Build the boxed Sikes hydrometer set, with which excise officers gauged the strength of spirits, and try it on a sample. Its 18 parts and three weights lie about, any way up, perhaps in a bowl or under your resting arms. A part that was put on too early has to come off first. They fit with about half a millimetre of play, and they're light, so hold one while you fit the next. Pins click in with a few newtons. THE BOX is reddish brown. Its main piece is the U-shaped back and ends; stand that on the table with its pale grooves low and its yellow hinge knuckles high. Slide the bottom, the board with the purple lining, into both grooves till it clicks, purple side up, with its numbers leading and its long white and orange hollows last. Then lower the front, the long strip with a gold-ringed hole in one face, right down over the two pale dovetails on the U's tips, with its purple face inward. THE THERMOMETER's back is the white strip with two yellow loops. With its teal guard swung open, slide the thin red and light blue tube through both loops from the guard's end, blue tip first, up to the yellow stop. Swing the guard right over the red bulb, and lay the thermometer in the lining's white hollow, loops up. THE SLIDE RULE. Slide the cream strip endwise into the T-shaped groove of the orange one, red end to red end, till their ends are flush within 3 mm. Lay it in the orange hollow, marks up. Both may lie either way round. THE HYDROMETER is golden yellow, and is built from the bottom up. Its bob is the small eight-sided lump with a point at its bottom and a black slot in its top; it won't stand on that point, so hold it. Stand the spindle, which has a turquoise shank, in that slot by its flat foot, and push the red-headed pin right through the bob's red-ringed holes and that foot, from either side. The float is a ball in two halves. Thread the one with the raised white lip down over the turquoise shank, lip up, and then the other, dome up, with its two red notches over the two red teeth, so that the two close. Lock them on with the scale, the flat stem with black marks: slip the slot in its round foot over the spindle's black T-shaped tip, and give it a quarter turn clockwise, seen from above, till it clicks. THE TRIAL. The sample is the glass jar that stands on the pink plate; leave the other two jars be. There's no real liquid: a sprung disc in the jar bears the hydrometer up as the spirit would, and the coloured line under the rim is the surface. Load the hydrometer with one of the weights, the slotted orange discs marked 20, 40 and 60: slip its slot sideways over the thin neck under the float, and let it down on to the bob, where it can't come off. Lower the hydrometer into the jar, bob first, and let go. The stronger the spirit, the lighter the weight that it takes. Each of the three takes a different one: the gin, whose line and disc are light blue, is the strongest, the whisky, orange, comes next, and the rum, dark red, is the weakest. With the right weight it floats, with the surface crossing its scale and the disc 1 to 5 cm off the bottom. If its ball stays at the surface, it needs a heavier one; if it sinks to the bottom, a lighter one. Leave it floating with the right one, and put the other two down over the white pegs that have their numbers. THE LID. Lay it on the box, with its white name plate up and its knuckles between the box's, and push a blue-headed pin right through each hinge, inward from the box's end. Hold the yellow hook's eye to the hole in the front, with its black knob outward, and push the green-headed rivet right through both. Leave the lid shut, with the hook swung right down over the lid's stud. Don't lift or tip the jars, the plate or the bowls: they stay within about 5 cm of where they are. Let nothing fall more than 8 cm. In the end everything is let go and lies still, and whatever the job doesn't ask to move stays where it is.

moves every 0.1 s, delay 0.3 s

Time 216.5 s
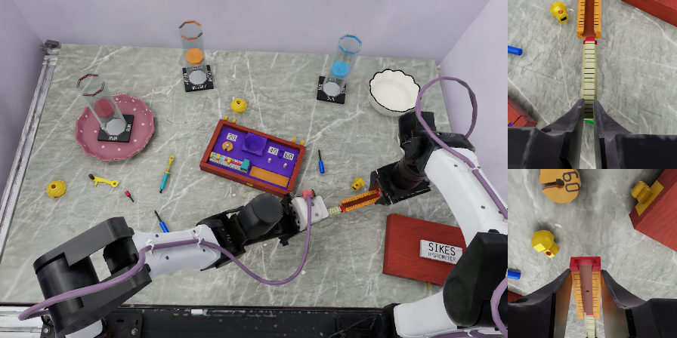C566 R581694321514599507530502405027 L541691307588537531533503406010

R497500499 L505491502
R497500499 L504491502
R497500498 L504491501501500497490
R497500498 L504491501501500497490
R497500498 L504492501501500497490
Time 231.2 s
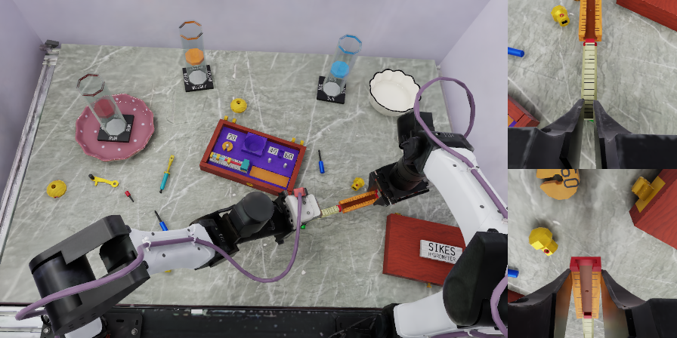C566 R580695321513599506530502405027 L540691308590533529531501405010

L502495502
L502496501
L504497500
L506499499
L507500499
L509500500
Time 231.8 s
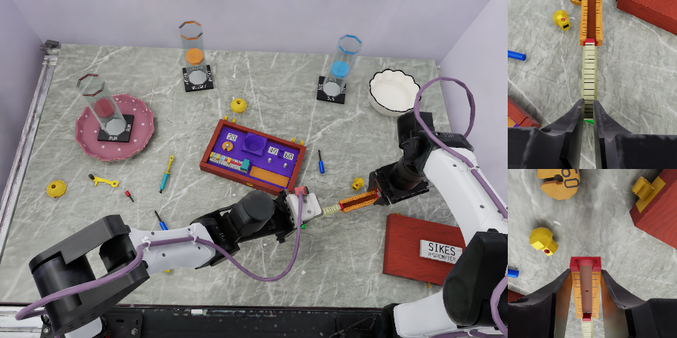C566 R580695321513599506530502405027 L541689308590531530531501405010

L507500499
R500499498 L505500499
R500500497 L502500499
R500500498
hold
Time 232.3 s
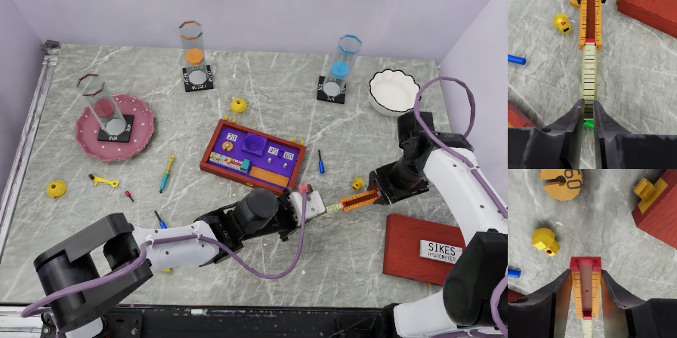C566 R581695321513599507530502405027 L542689309590532529531501405010

hold
hold
L502500499
L502500499
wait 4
L503500500
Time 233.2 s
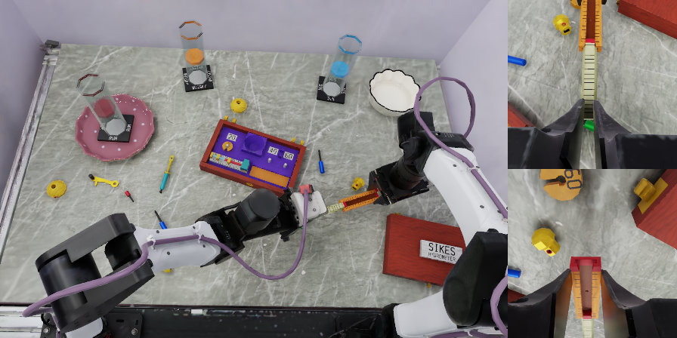C566 R581695321513599507530502405027 L543689309590532530531502405010

L506500501
L512500504
L515501506500501500490
L517501507
L515501506
L510502505
L508502504
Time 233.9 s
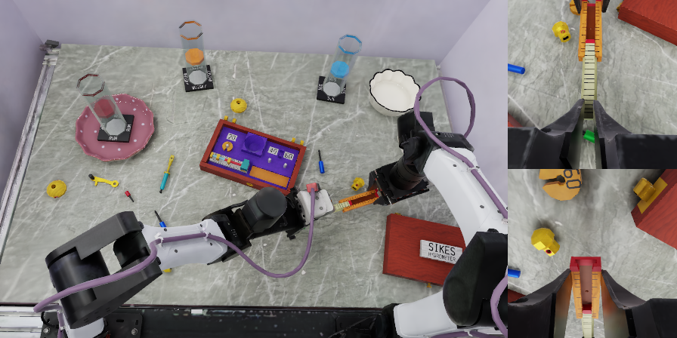C566 R581695321513599506530502405027 L547689311590531530531502405010

L507502503500500501490
L507502503
L507502503
L507502503
L507503503501500501490
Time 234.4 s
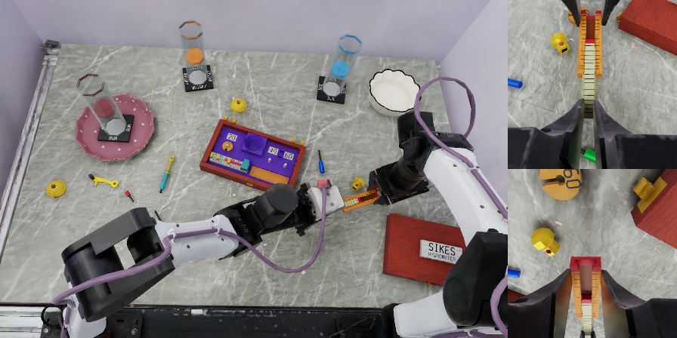C566 R581695321513599506530502405028 L552689312590531530530502405010

L505503502
L502502501
L500502500
L499502500
L499502500
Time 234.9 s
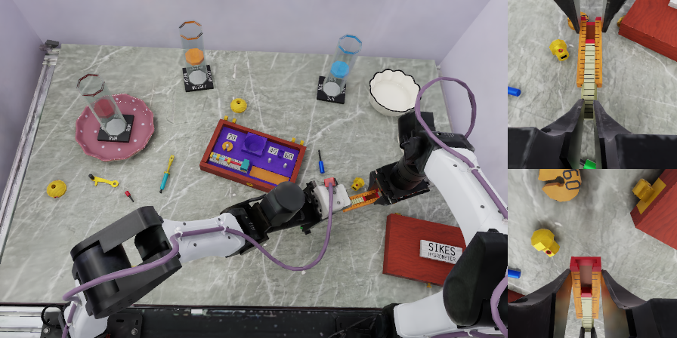C566 R581695321513599506530502405028 L554689313591531530530502405010

L499502500
L499502500
L499502500
L499502500
L499502500
L499502500
L499502500
L499502500
L499502500
L499502500
L499502500
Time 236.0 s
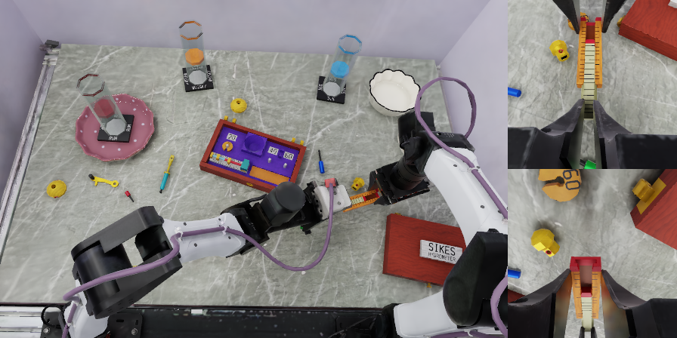C566 R581695321513599506530502405028 L554689313591531530530503405010

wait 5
L500502500
hold
hold
hold
L500502500499500500514
L500502500499500500511
L500502500499500500510
hold
L501494501
L501493501
L501494500
L501494501
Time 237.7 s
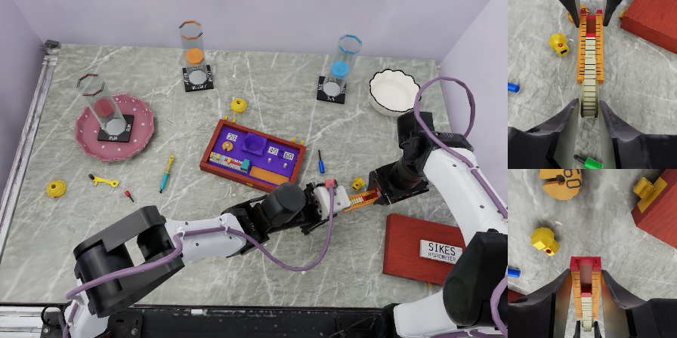C566 R580695321513599506530502405028 L554691313590533530531503405021

L493494499
L485494498
L485494497
L482494493
L483490495
L482489496501500498500
L484489497
L488489498
L492493497500501500487
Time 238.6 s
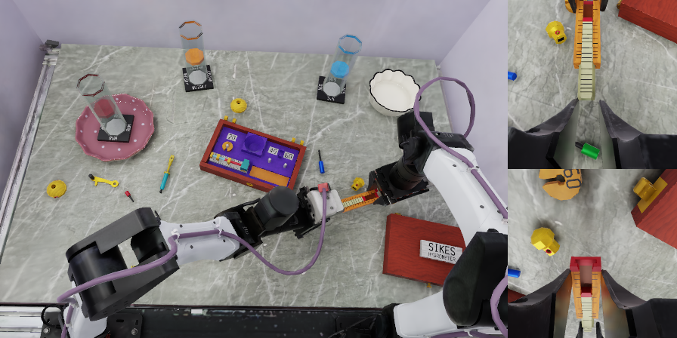C566 R580695321513599506530502405028 L549693311589534529530502405021

L496497497499501502487
L498499497499501504491
L499499498499501504500
L501497499499501504500
L500497501499500504500
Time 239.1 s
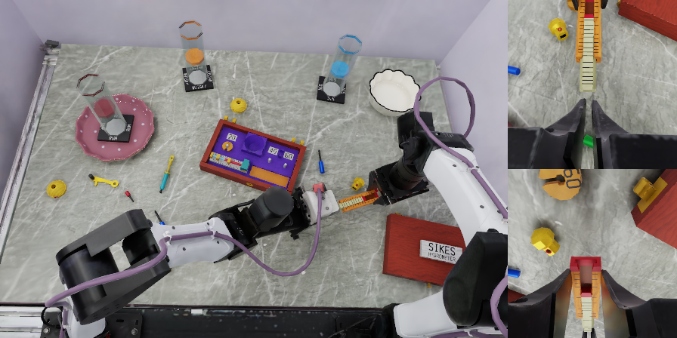C566 R580695321513599506530502405028 L548693310589535529531502405007

L499498501500500503500
L498500500
L497501500
L497500500
L497499501
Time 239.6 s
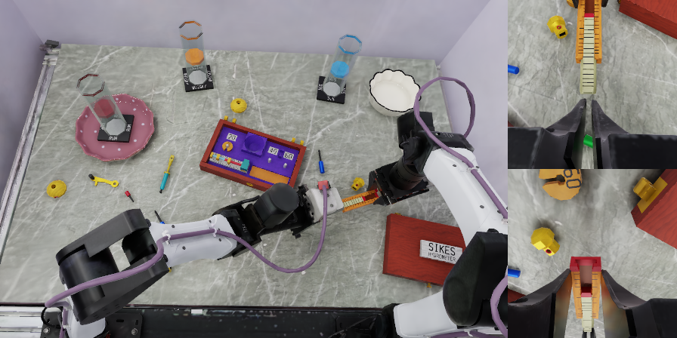C566 R580695321513599506530502405028 L548692311588538529530501405007

L497499501
L498498500
L499497500
L500496500
L499496500
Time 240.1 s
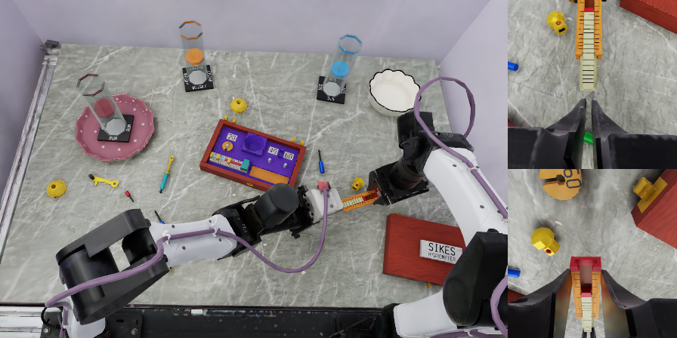C566 R580695321513599506530502405028 L548693311587540529530502405007

L500496500
L500496500
L500498500
hold
hold
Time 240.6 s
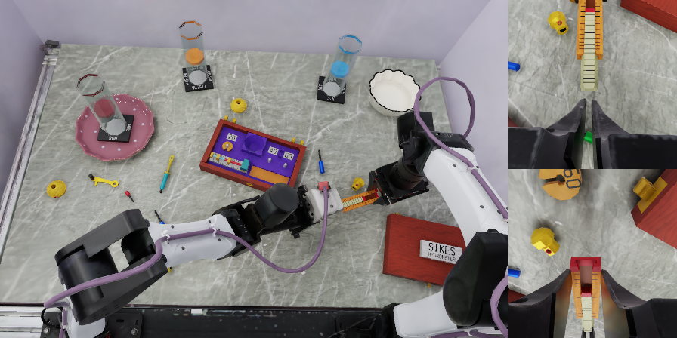C566 R580695321513599506530502405028 L548692311587539529530503405007

hold
L502501499
L504501499
L505501500
L507500502
L509500503
L510501503
L513505504
L515510503
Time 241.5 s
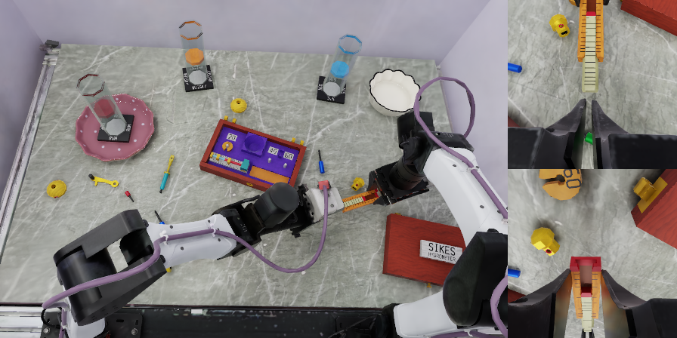C566 R580695321513599506530502405028 L548690312587538530531503405007

L518514504497501502500
L520518504497501503500
L521520503496501504500
L522519502497501504500
L516518499497501503500
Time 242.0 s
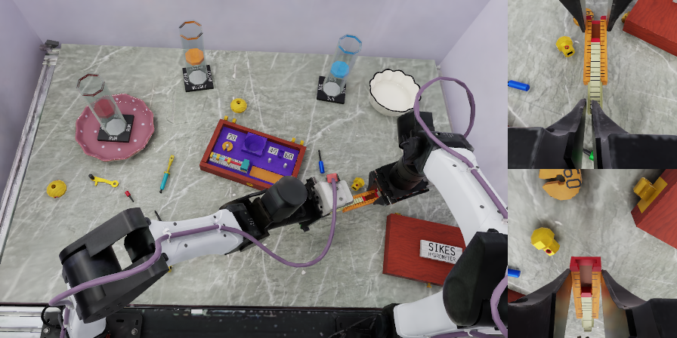C566 R580695321513599506530502405028 L554687315588535530531504405007

L512518498497500503500
L509519497497500503500
R497500499500500501490 L509517498497500503500
R494500497499499502490 L509514498497501501500
R493500496499499503490 L508512497
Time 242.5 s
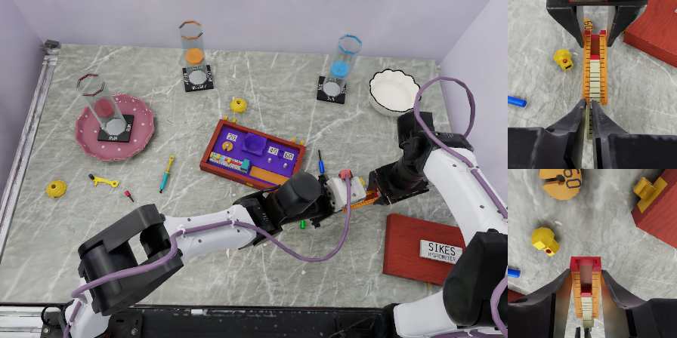C566 R580695321513599506530502405028 L559687316588536530531504405007

R493500495498499503490 L508511497498501500500
R494500495498499502490 L507512497
R496500496 L507513496
R499500498499500500490 L505516498497500501500
R502500500500500499490 L503518499497500502500
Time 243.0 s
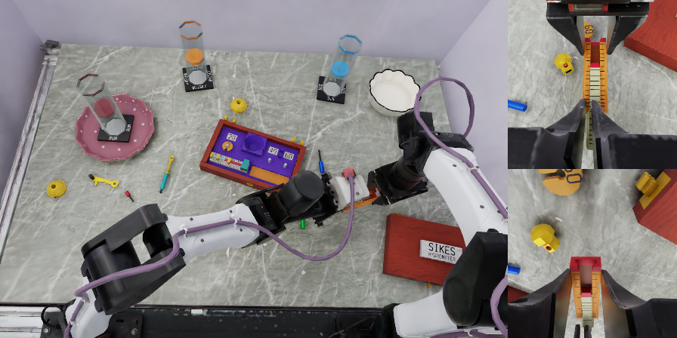C566 R579694321510599506531503405028 L560686316588536530531504405007

R505500502501501498490 L501520500497500503500
R505500502 L501520499497500503500
R504500502 L501520499497500503500
R503500501 L501520499497500503500
R503500501 L501520499497500503500
R503500501 L501520499497500503500
R503500501 L501518499497500503500
R502500501 L501512499497500502500
L500511498497500502500
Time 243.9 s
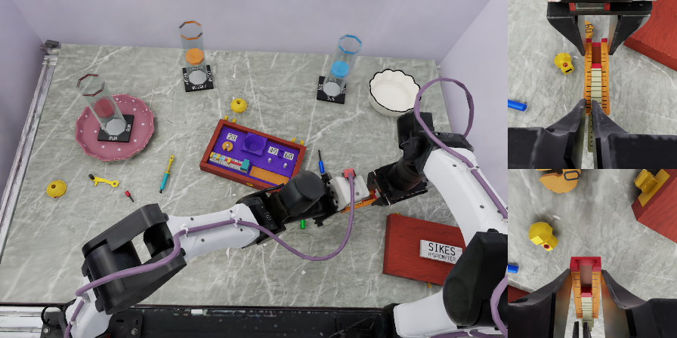C566 R579694321510599506530502405028 L560688316588537530531504405007

L499510498498500502500
L498509498
L498508498
L498507498
L498506498
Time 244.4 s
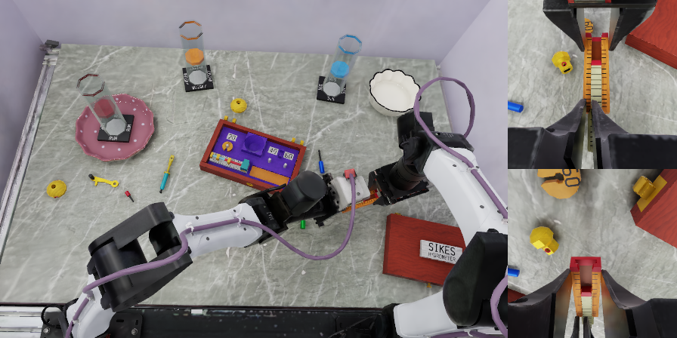C566 R580695321512599506530502405028 L561689317588537530531504405007

L498506498
L498505498
L498504498
L498504498
L498504498
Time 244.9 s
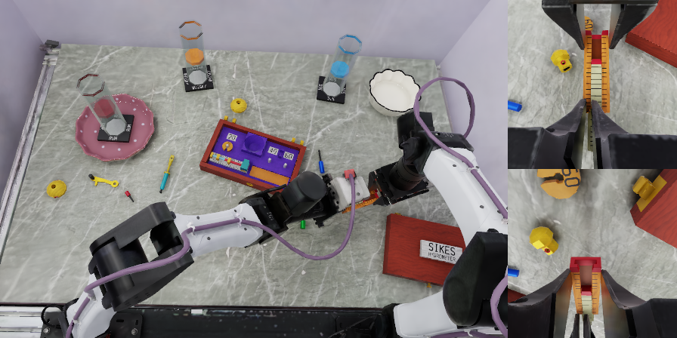C566 R580695321512599506530502405028 L561690317588537530531503405007

L498504498
L498504498
L498504498
L498504498
L498503498
L498503498
L498503499
L499502499
hold
L501497501
L502496501
L502496501
L496497501
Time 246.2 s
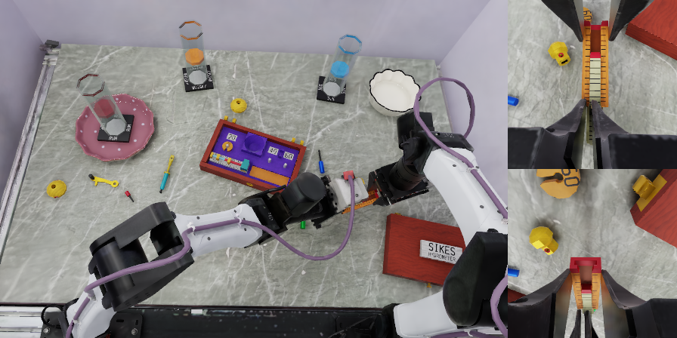C566 R580695321512599506530502405027 L560692316587540529531503405007

L491498500501499498500
L486500498501499496500
L485496497502499493500
L488485499505500487500
L494472501508500482500
L501459504510500477500
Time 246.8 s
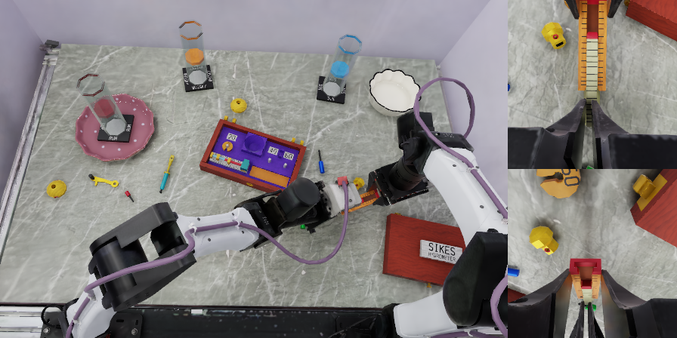C566 R580695321512599506530502405028 L554701313585545528531501405007

L503456505511500476500
R502499500 L505457507509500479500
L507457508509500481500
L515457510507501484500
L521457511507501485500
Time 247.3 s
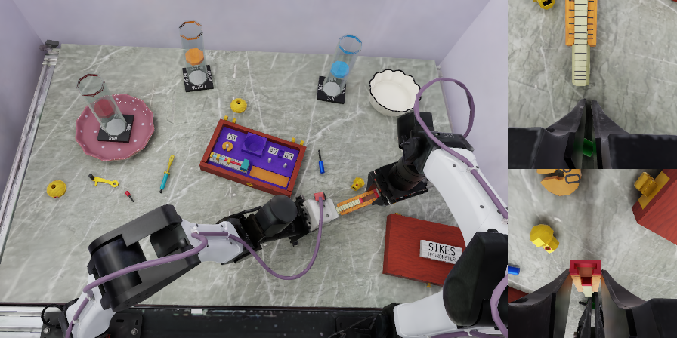C566 R580695321511599506530502405028 L548706309588537529531501405007

L527457514507501486500
L532457517507501487500
L534457520507500487500
L533460519506500489500
L528464515505500490500
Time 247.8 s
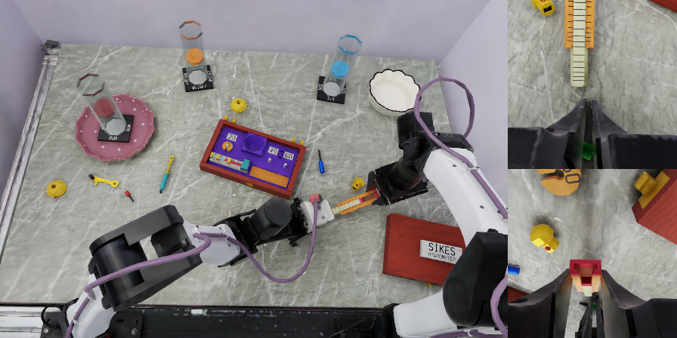C566 R580694321511599506530503405028 L551704310590533529530500405007

R498500500 L526464513505500490500
R492500497498498504490 L524459511506500488500
R486501494497497506490 L523453511508500487500
R483501492496497507490 L523448511509500485500
R480501490495497509490 L524443511510500483500
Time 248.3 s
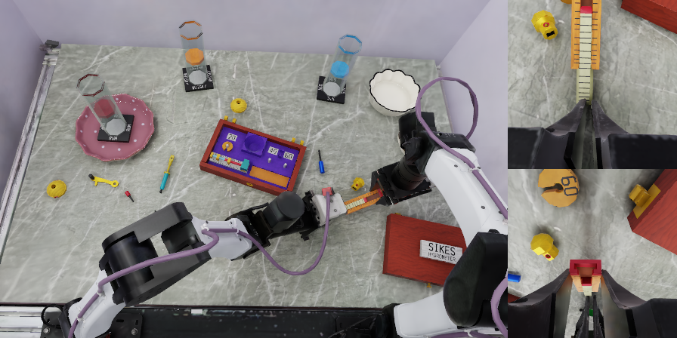C566 R582695321516599506529502404028 L556703312590533529530500405007

R480501490495497509490 L524443511510500483500
R480501490495497509490 L524443511510500483500
R480501490495497509490 L524443512510500483500
R483501492496497508490 L522447512509500484500
R488501494497498506490 L519452512508500486500
